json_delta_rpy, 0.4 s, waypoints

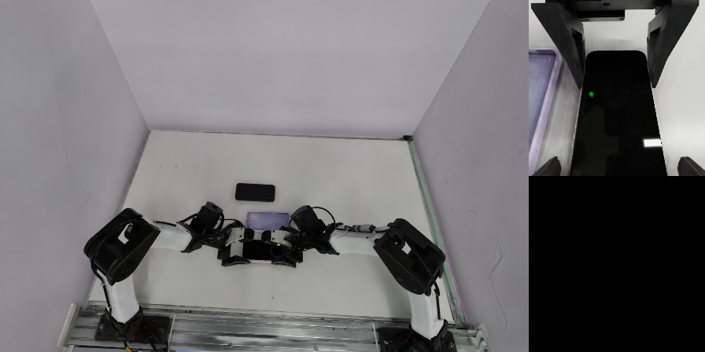R 253 1 16, -2 70 -72, -100 1 3, 75. L 252 93 29, -2 -82 -57, -100 1 2, 89. Camera -117 17 992, 56 3 -83, 5 -100 0

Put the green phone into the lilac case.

{"right": {"position": {"x": -0.1, "y": -0.4, "z": 0.1}, "rotation": {"roll": -0.1, "pitch": 0.1, "yaw": 0.0}, "grip": 0.36}, "left": {"position": {"x": 2.7, "y": 1.1, "z": -1.5}, "rotation": {"roll": 0.5, "pitch": -0.3, "yaw": 0.6}, "grip": 0.95}}
